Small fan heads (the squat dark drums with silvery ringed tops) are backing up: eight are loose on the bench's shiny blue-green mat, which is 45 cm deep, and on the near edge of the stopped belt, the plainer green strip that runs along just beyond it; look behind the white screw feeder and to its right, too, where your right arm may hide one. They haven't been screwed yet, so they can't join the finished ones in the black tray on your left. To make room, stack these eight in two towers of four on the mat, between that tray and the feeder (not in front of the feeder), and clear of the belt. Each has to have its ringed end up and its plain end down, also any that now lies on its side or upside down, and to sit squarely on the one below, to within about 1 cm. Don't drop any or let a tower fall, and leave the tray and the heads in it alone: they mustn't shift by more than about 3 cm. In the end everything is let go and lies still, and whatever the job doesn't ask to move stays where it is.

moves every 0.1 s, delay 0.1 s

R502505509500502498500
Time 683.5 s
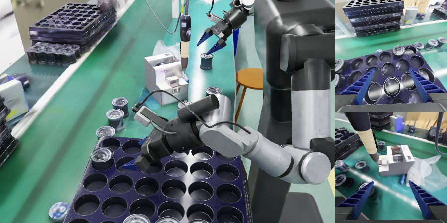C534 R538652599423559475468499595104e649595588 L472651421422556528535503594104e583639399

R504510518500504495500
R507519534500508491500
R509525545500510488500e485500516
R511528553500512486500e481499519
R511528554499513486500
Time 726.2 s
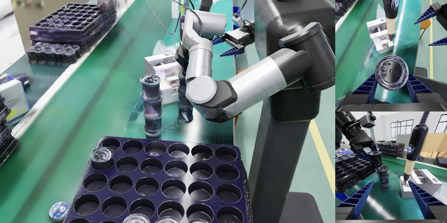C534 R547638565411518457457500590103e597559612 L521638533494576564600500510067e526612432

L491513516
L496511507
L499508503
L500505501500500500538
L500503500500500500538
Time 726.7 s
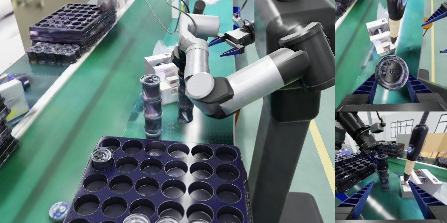C534 R547638565411518457457500590103e597559612 L518642539494577564599500510069e526612437

L500492494500500500532
L501484489500500500513
L501469480
L502461474
L500458479
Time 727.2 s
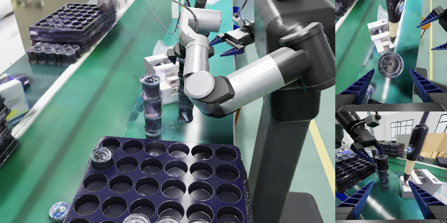C534 R547638565411518457457500590103e597559612 L519634534494577564599499510103e524609435

L500461486
L499469493
L498477496
L499489497e496485496
L498496498e497490494
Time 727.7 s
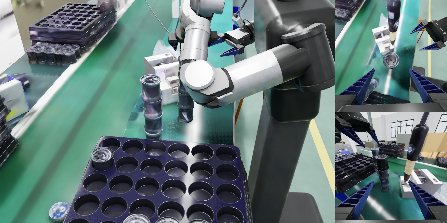C534 R547638565411518457457500590103e597559612 L519619529494576564600500510103e521600434

L499501499
hold
hold
hold
hold
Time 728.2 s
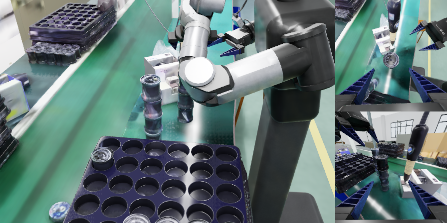C534 R547638565411518457457500590103e597559612 L519618529494576564600500510103e521598432

hold
hold
hold
hold
hold
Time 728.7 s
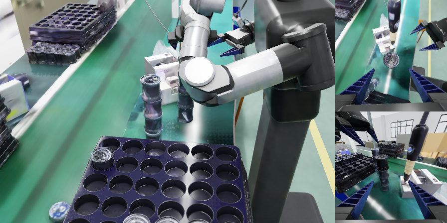C534 R547638565411518457457500590103e597559612 L519618528493577564599500510103e521598432

hold
hold
hold
hold
hold
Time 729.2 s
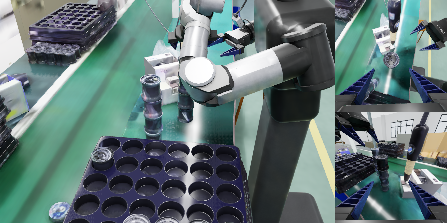C534 R547638565411518457457500590103e597559612 L519618528493577564599500510103e521598432

done
